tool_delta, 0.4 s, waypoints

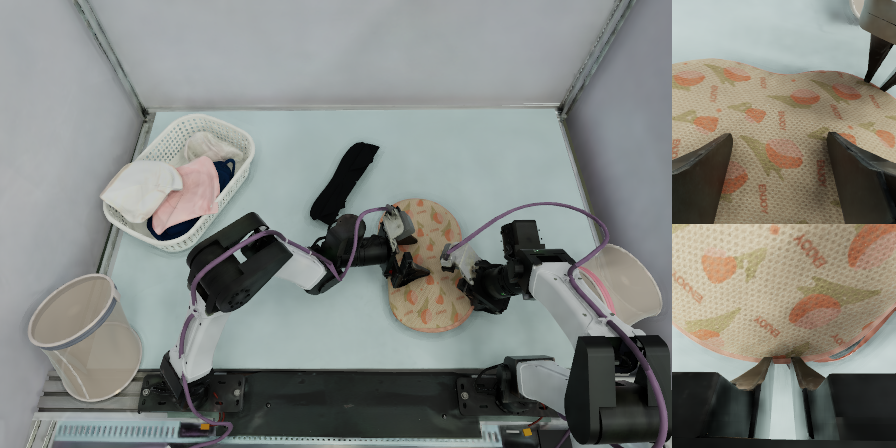R 268 927 354, -42 89 19, 44 2 90, 14. L 152 894 449, 96 18 20, 22 -11 -97, 78. Camera 963, -2 86 51, 100 2 0

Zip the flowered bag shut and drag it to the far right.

R495482508493498516499 L471498494502490497501
